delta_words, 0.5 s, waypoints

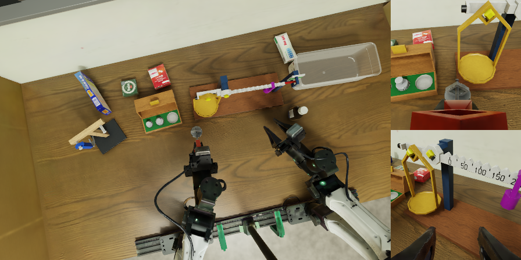R 249 740 79, -62 23 75, 77 0 64, 37. L 6 740 12, -11 43 90, 99 2 11, 14. Camera 935, -1 100 9, 100 1 0

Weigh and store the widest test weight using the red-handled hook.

R right 0 tipaway 0 close 1 L right 46 down 11 away 47 tipaway 2 ccw 1 tipright 1 close 14
